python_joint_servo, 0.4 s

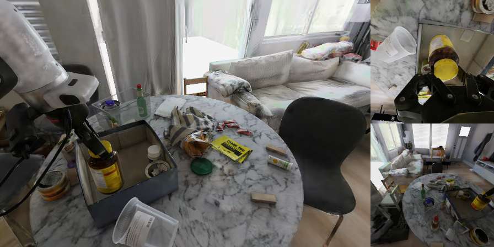R joints 0 -30 -19 -162 -15 149 8, 395 -114 216, 25 -6 -97, 26 96 1, 56. Camera 230 -506 551, 67 47 -57, 57 -82 0
arm.servo_j([-0.002, -0.530, -0.330, -2.832, -0.255, 2.607, 0.145])
arm.gripper.move(0.056)

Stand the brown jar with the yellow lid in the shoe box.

arm.servo_j([-0.027, -0.435, -0.324, -2.886, -0.289, 2.766, 0.164])
arm.gripper.move(0.016)
